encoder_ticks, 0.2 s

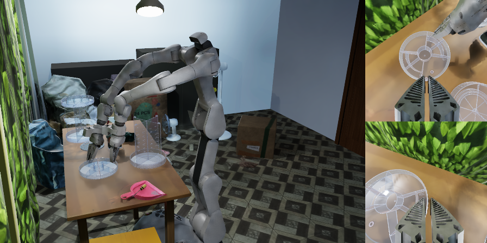R joints 10 -17 -134 -50 124 -25 -6, 545 -140 24, 39 14 -91, 34 -94 0, 17. L joints -12 21 110 -72 -103 51 14, 432 30 81, 19 -15 -97, -69 -72 -2, 9. Base. Camera 771 1783 957, -39 -86 -34, -91 41 0
2164,1859,528,1484,3456,1767,1978,17,1915,2286,3297,1227,876,2629,2207,9,0,0,2048

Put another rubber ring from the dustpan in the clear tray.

2164,1859,528,1484,3456,1767,1978,18,1949,2243,3269,1288,861,2613,2233,4,0,0,2048
